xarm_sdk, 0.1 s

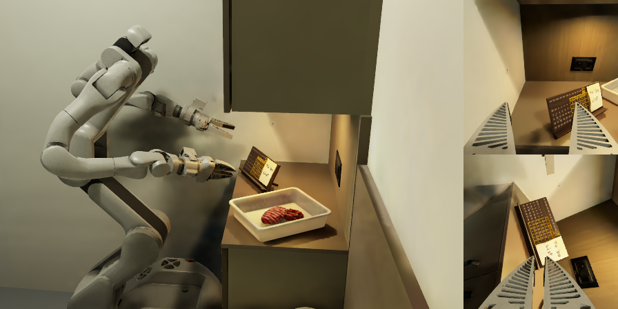R 366 -15 106, 71 63 -33, 50 -12 86, 18. L 339 272 181, 94 2 -35, 2 -100 -1, 119. Camera 554 -1766 822, -10 93 -34, 99 10 0
right.set_servo_cartesian([366.4, -15.4, 106.0, 111.0, -23.2, 122.9])
right.set_gripper_position(125)
left.set_servo_cartesian([338.7, 271.8, 180.6, -178.2, -69.5, -0.5])
left.set_gripper_position(841)

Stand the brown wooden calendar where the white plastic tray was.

right.set_servo_cartesian([382.7, 28.7, 95.6, 112.5, -13.0, 132.0])
left.set_gripper_position(840)
